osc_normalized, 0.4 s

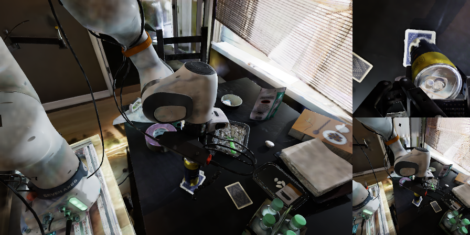R 370 -122 141, -2 1 -100, -47 88 1, 58. Camera 155 -401 647, 37 66 -66, 86 -52 -3

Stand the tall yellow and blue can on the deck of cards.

[-0.002, 0.002, -0.046, 0.000, 0.000, 0.000, 0.61]
